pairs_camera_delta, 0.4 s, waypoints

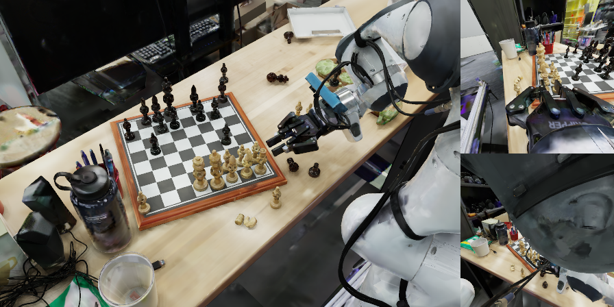R 107 -17 970, -88 48 2, -32 -61 72, 32. Camera 798, 0 -67 -74

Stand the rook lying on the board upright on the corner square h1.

position x=+31 y=-56 z=-52 rotation rx=+0.9 ry=+0.3 rz=-1.3 grip=-1
